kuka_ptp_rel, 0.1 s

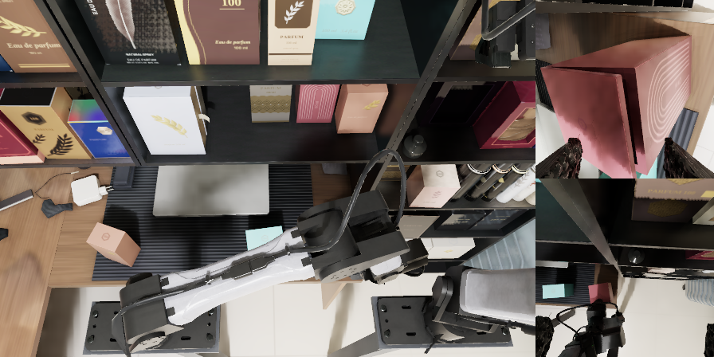R joints -13 77 99 -84 -6 -11, 276 -272 769, 47 0 -88, 0 -100 0, 94. L joints -73 171 100 -12 -31 16, 212 -167 187, 52 5 -86, -85 -4 -52, 53. Camera -88 49 1132, 47 -1 -89, -2 -100 0

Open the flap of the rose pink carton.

L: PTP_REL {A1 0.40, A2 0.07, A3 0.24, A4 0.04, A5 0.05, A6 0.47}
L: GRIP(52.7)
